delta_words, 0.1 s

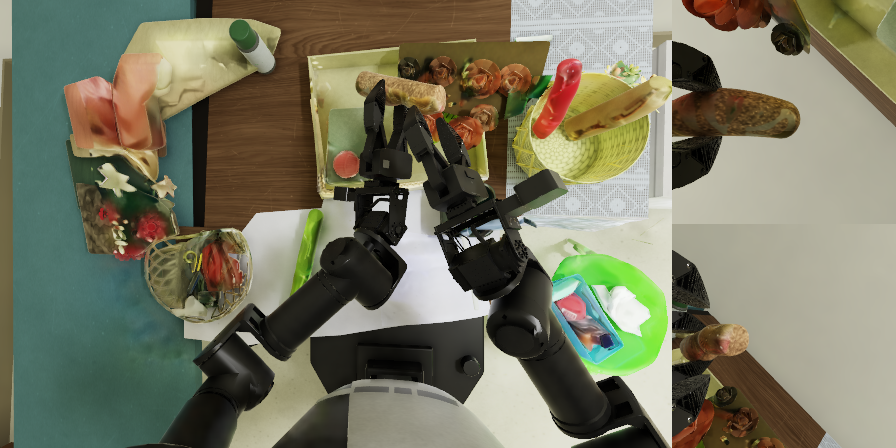R 49 629 186, -28 30 91, 63 78 -7, 68. L -8 691 254, 7 -1 100, -72 -70 4, 38. Camera 934, -15 99 2, 99 15 0

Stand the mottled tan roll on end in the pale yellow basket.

R away 7 tipaway 0 close 1 L right 0 tipaway 0 close 6
